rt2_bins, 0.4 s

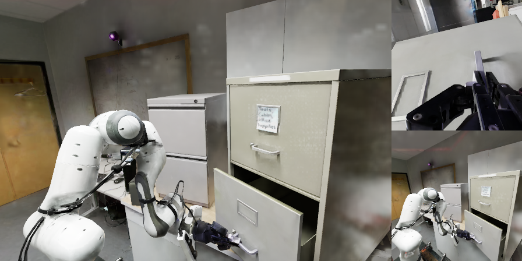R 366 -356 219, 1 -99 13, 28 -12 -95, 12. Camera -171 -572 756, 81 54 -23, 55 -83 -5

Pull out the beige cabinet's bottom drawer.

0 93 144 128 128 128 128 254
